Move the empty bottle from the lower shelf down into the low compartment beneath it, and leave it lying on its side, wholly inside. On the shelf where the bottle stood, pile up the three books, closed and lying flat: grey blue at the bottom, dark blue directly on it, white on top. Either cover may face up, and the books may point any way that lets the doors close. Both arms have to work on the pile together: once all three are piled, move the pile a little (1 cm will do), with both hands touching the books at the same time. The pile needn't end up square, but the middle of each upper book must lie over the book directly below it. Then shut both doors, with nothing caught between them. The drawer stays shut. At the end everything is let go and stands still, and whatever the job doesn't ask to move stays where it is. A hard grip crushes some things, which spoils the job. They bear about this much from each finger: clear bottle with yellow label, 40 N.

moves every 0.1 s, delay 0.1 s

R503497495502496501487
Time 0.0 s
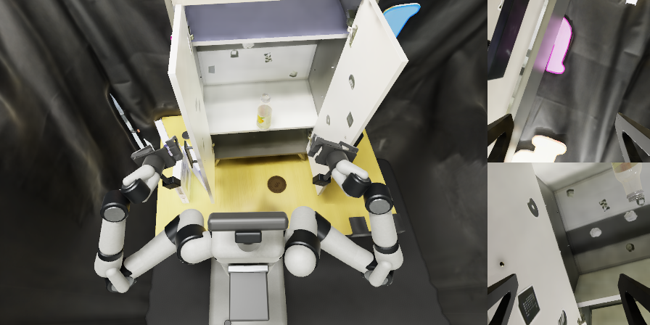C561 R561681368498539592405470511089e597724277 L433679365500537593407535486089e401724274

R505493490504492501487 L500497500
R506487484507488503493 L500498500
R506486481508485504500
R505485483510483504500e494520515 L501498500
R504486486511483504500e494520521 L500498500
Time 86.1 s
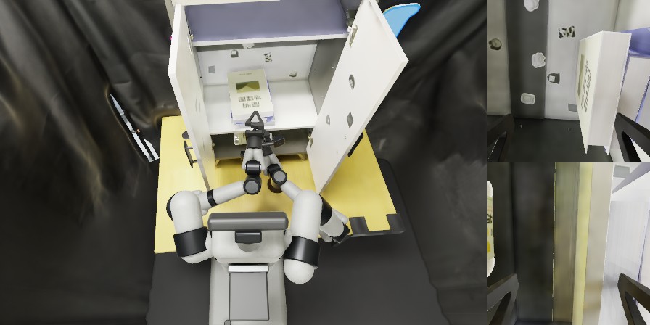C561 R509755427465505594496400503089e578748314 L508713413508499600508600500088e437743332

R503501505 L501502499
R503501504
R503501504
R503501505
R503501505
R503501504
R503501504
R503501504
R502500490500500499500 L501500496501502502500
R501498475501500499500 L502500492502503504500
R502498469 L503498489503504506500
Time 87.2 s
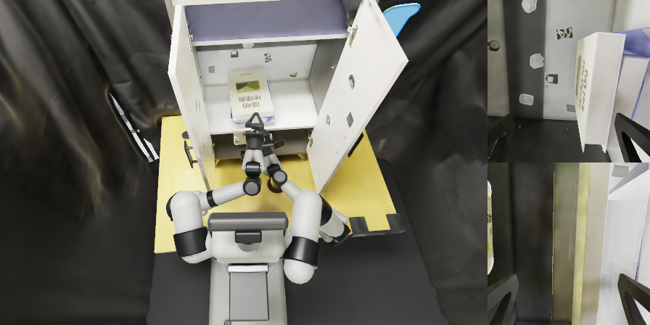C561 R509753426465504594496400502089e579747314 L508714412510500600507600499088e436743332

R502507470498500500500 L504495488504504507500
R506506484500501504500 L504494487504505508500
R507503495502501509500 L505494487504505508500
R510498504502502515500 L505496486504506509500
R513493509502502518500 L506498485505507511500e480479504
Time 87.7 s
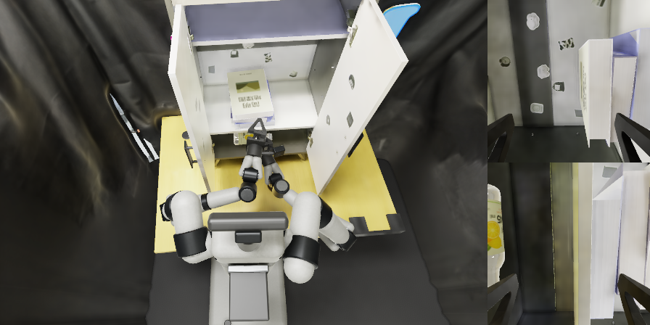C561 R511754417466500594504400501089e582748307 L511714406518498598496600503088e430740330

R515489510502501519460e486516490 L504497484506507512460e478475504
R518491510500500518460e486516488 L503494485507507511460
R520490504499499517460 L502495484507508510460
R519486500500498516460 L501498483506508510460
R522483491500494512474e505502480 L497508481505507511475e477473496
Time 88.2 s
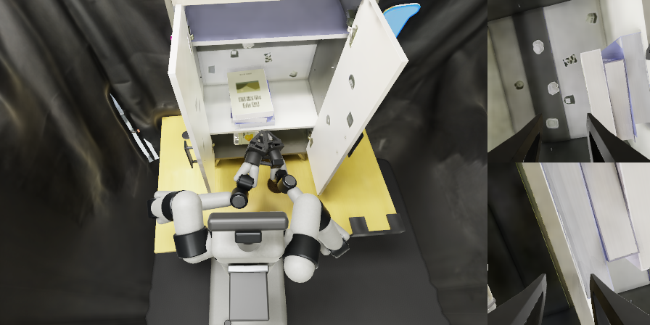C561 R520749422468490594534406501031e578753302 L513716397530498595478597509030e420731330

R524484482500491509489e511498473 L495516479504508512490e476471494
R516495483498492505500 L494511486504505509500
R509502479498492502500 L494514486502505508500
R510498474499490501500 L497519481502507508500
R514495471500490500500e510493471 L495526479501507510500e486480492
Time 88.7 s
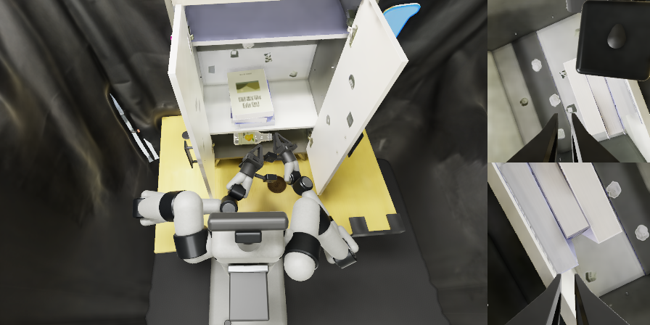C561 R530741414458483589545411505011e583751293 L511725388540502592463592514011e412722326

R506500480499493500500e498502478 L496515488501504506500e493482500
R503506478498493500500 L495514489502504506500
R503504471500490500500 L492518486502506507500
R507504467501490497500 L490529480499507510500
R503506475499492498500e498499479 L492520487500504507500
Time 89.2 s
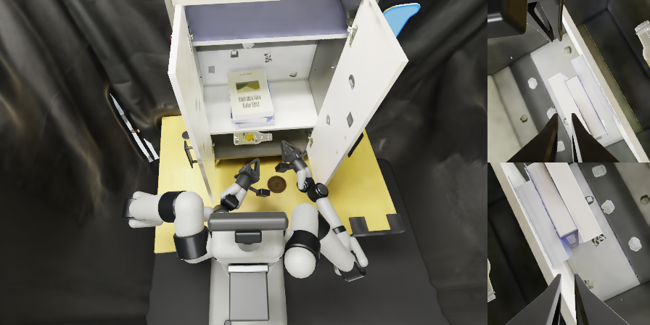C561 R535740402445483582543410509011e587748282 L509736379547510587453587515011e407715322

R501507473499492498500e494501478 L491517486499505506500
R503507468501491498500 L489519481499506507500e491479493
R504509468501492497500 L486521481498506507500e492477493
R505513469500491496500 L484516485499506506500
R509515468500491495500 L482516484498506507500
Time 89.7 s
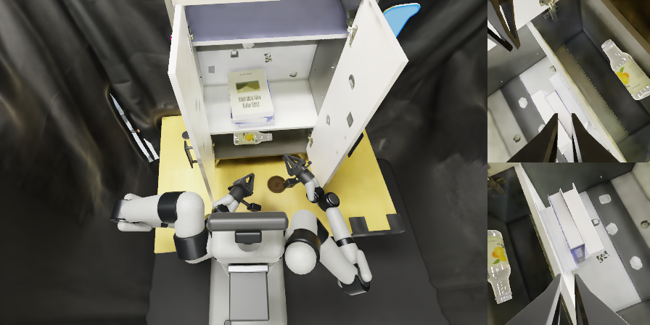C561 R537742387432484572536408513011e586746271 L504748370553521582445582515011e402707318

R508513475500493496500e490502485 L484515484497505506500
R511513477501494496500e487506487 L483511485497505505500
R518515476502495494500 L480509484496505505500
R519515480502496493500 L480509485496504505500
R518517480501496494500 L480505489497504504500
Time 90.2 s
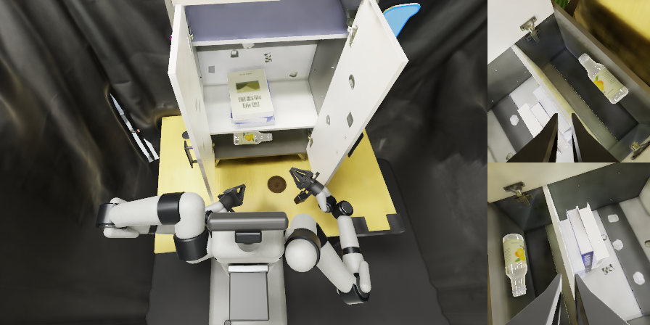C561 R543747374423488563525404513011e584745264 L494757361555534576436576512011e398697310

R521516479502497494500e487508494 L479504489496504503500
R526519479502498493500e483512495 L475504489496503504500
R517513487502500495500 L483501494498502502500
R520512492501502494500 L483498495498502501500
R524512491501502493500 L479498493497502501500
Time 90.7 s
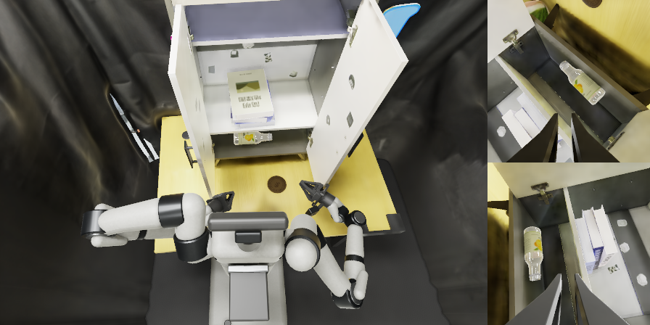C561 R553756364419495559515402512011e579747261 L484761356556544570432572508011e396685301

R533517489500504493500 L471499494497501503500
R521511493500502496500 L481498496
R522509496499504496500 L481496496498501501500
R528510497499506494500 L477496493497501500500
R537513496498508493500e495505504 L468495495498499501500
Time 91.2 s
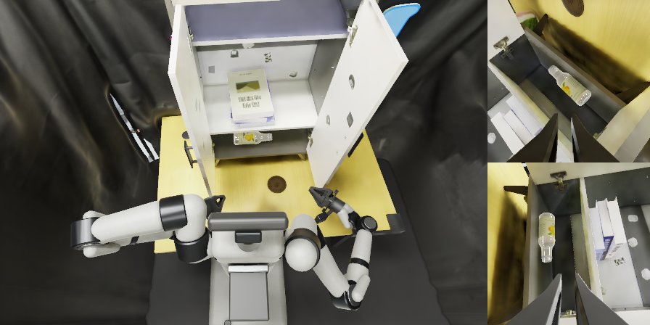C561 R565762360422504563505401513011e578748261 L473763352555552566429570504011e398675292

R524510497499505496500 L478496497
R524510501498505496500 L476495500500498501500
R529512503497507495500 L470494501500498501500
R532512503497508494500 L467493503501497502500
R528510508498507495500 L472492507501497502500
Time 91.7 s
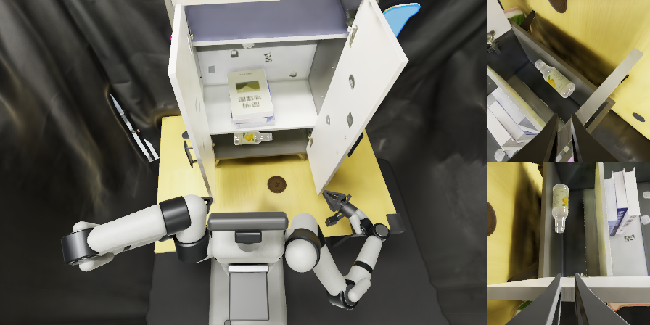C561 R580769359431513571499401517011e577749262 L460762349551555566427569499011e400667283

R527509513498507495500 L477490511502498500500
R523510521498507495500 L480484520504498499500
R517511527498506495500 L484483524504498499500
R508510530499504496500 L494480526504499497500
R503511529498503496500 L500480524504500496500
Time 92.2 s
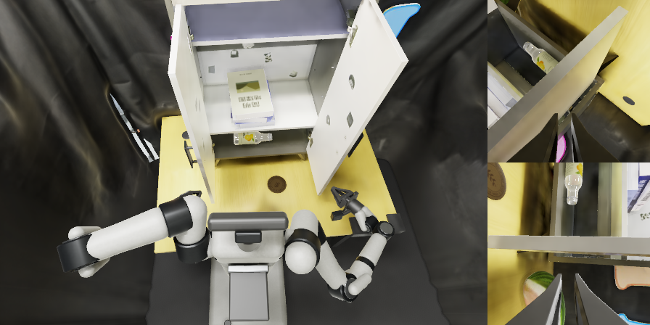C561 R590774367440521578493402520011e578751268 L450757356546555570427568496011e402664280

R494509525499502497500e503501509 L510486517503501495500
R488509522499502497500e500502505 L518492512503501493500
R477507520 L525496511502502492500
R472507519499499498500 L530496512502502491500
R469508517 L534495516501502492500
